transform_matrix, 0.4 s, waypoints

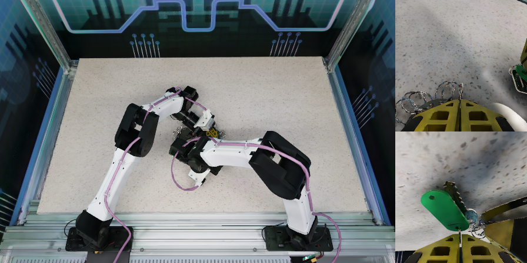R 278 -59 38, 52 -30 -80, 59 80 9, 3. L 354 -59 17, -47 -77 -43, -86 51 1, 3. Camera -159 -2 953, 50 1 -86, 0 -100 -1
right matrix: -0.613 0.592 0.523 0.278 0.517 0.801 -0.301 -0.059 -0.597 0.086 -0.798 0.038; gripper: 0.003
left matrix: -0.215 -0.858 -0.466 0.354 -0.368 0.514 -0.775 -0.059 0.904 0.005 -0.427 0.017; gripper: 0.003

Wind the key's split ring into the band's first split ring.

right matrix: -0.658 0.573 0.488 0.297 0.579 0.800 -0.157 -0.056 -0.481 0.180 -0.858 0.031; gripper: 0.000
left matrix: -0.209 -0.859 -0.467 0.355 -0.365 0.511 -0.778 -0.059 0.907 0.008 -0.420 0.018; gripper: 0.000
